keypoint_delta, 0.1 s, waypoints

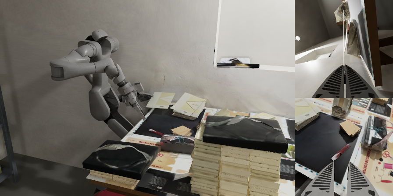R -26 684 1545, 50 86 1, 6 -3 -100, 41. L 34 723 2021, 98 -14 -15, 17 96 21, 1. Camera 806, 0 34 94, 100 0 0

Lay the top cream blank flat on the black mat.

R522485494492503505497501496 L496518501499505500502513504
